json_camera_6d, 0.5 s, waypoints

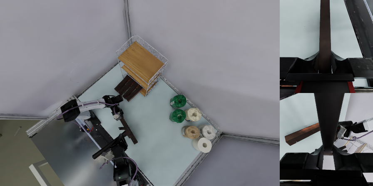R -130 305 839, -36 -39 85, -39 -76 -52, 29. L -162 213 1042, 44 84 32, -84 51 -19, 33. Camera 1124, 0 -24 -97
{"right": {"position": [-0.130, 0.305, 0.839], "rotation": [-0.847, 0.519, -0.119, -0.394, -0.760, -0.516], "gripper": 0.029}, "left": {"position": [-0.162, 0.213, 1.042], "rotation": [0.321, 0.190, -0.928, -0.840, 0.509, -0.186], "gripper": 0.033}}

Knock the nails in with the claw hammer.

{"right": {"position": [-0.130, 0.309, 0.833], "rotation": [-0.837, 0.530, -0.136, -0.405, -0.767, -0.497], "gripper": 0.000}, "left": {"position": [-0.151, 0.185, 0.970], "rotation": [0.409, -0.036, -0.912, -0.457, 0.857, -0.239], "gripper": 0.000}}
